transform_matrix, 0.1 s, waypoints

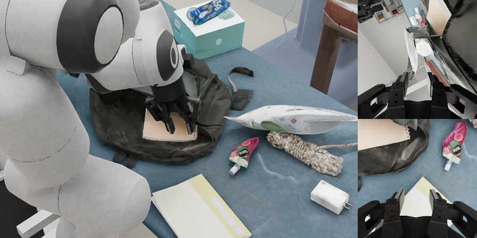R 355 -122 162, 14 -19 -97, 50 -83 24, 40. L 439 187 143, 45 -88 -13, 34 30 -89, 30. Camera -249 -767 999, 50 54 -68, 73 -68 0
right matrix: 0.855 0.500 0.137 0.355 0.519 -0.833 -0.193 -0.122 0.018 0.237 -0.971 0.162; gripper: 0.040
left matrix: -0.828 0.336 0.449 0.439 -0.358 0.300 -0.884 0.187 -0.432 -0.893 -0.128 0.143; gripper: 0.030

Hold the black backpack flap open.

right matrix: 0.829 0.542 0.140 0.355 0.559 -0.804 -0.201 -0.120 0.004 0.245 -0.969 0.152
left matrix: -0.856 0.285 0.431 0.442 -0.349 0.298 -0.889 0.182 -0.382 -0.911 -0.156 0.135
